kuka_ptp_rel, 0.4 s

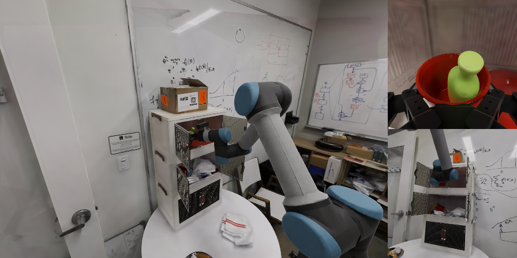R joints -190 -49 105 -220 -62 -7, 769 119 664, 92 32 -24, 33 -94 0, 77. Camera -73 581 1016, 82 -49 -30, -52 -85 -1

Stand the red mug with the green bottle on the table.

PTP_REL {A1 -0.48, A2 -0.67, A3 1.09, A4 -0.10, A5 1.07, A6 -0.47}
GRIP(37.5)
